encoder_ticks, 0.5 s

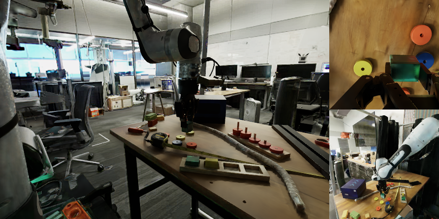R joints 3 13 11 -126 -3 137 -87, 527 122 68, -3 -2 -100, -98 -22 3, 38. Camera 62 -300 259, 63 75 -21, 76 -65 -2
2076,2201,2168,610,2010,3603,1057,38

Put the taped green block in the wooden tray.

2034,2143,2123,528,2048,3653,1144,0
